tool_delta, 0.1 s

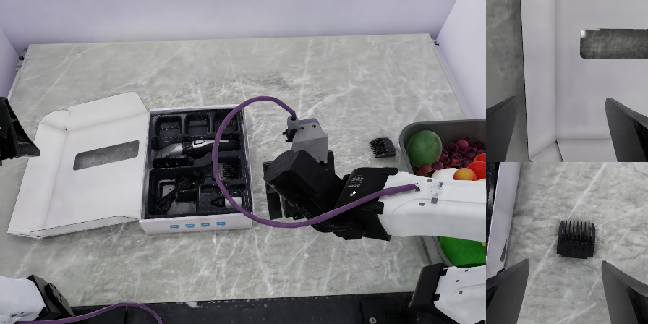R 91 626 344, -15 67 73, 98 0 20, 70. L -425 572 399, 17 77 61, 96 -27 6, 83. Camera 701, 0 83 55, 100 0 0

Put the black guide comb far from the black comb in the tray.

R497512503492502505501 L500500500500500500501
